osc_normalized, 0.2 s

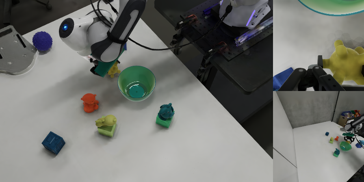R 527 -151 38, -42 6 -91, 90 19 -40, 58. Camera 858 491 1042, -29 -42 -86, -82 58 0

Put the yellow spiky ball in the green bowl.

[0.008, -0.001, 0.200, -0.001, -0.004, 0.000, 0.58]
